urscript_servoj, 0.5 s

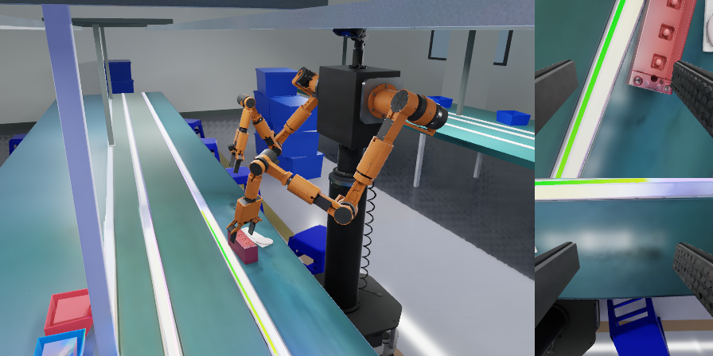R joints 122 -66 -84 -117 29 133 8, 380 -406 208, 27 -1 -96, -2 -100 0, 72. L joints -112 -97 129 -94 -22 98 22, 488 81 116, 7 -36 -93, -94 -35 6, 72. Camera 850 1348 827, -32 -88 -34, -94 34 0
servoj([2.1377, -1.1567, -1.4689, -2.0355, 0.5002, 2.3280, 0.1477]) # right
rq_move(2) # right
servoj([-1.9583, -1.6990, 2.2533, -1.6432, -0.3779, 1.7058, 0.3904]) # left
rq_move(3) # left

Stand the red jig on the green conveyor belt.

servoj([2.1329, -1.1511, -1.4635, -2.0388, 0.5031, 2.3266, 0.1454]) # right
servoj([-1.9199, -1.7370, 2.3646, -1.5870, -0.4142, 1.5270, 0.5695]) # left
